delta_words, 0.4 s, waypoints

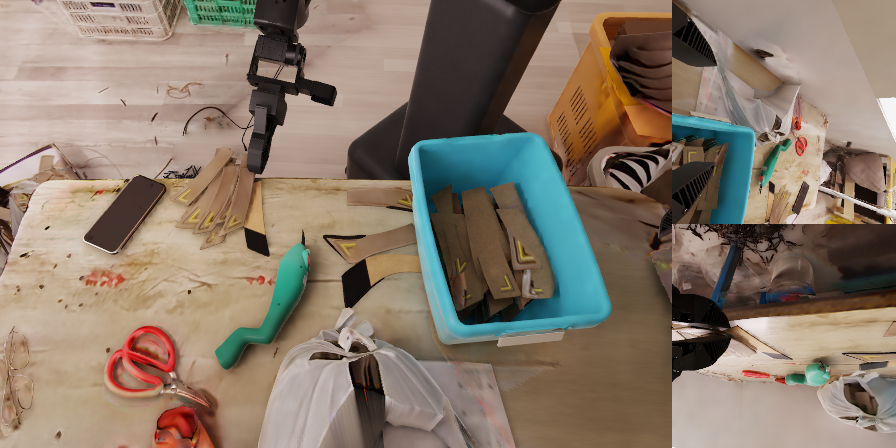R -155 703 483, -21 42 -88, -5 -91 -42, 8. L 335 404 138, -78 57 -26, -30 2 95, 94. Camera 723, 0 89 45, 100 0 0

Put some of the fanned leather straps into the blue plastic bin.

R right 5 up 17 away 1 tipaway 0 close 8
